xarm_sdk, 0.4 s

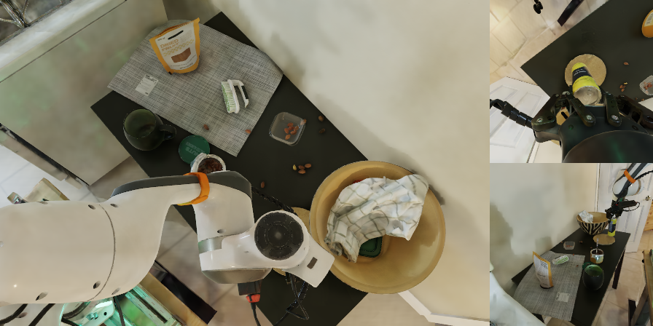R 375 -327 172, 11 -9 -99, 66 75 1, 58. Camera 242 -311 1104, 23 20 -95, 64 -77 0
arm.set_servo_cartesian([375.0, -326.7, 171.7, 179.4, 8.3, 138.6])
arm.set_gripper_position(554)

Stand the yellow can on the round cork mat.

arm.set_servo_cartesian([371.8, -349.2, 148.0, 179.7, 9.8, 138.1])
arm.set_gripper_position(166)
